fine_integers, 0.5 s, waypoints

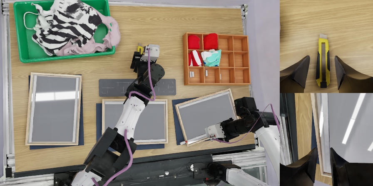R 182 -316 56, -30 23 -93, 94 24 -24, 24. L 523 38 46, 90 -6 -42, -6 -100 0, 47. Camera 304 199 864, 7 -18 -98, -2 -98 18
18151,-31625,5606,-17264,-21497,103,2424,52285,3813,4574,26218,-771,16662,4705

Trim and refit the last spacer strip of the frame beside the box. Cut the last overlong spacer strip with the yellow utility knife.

18247,-31711,3640,-17295,-21539,26,2416,52053,3752,2703,26112,-989,16627,4762
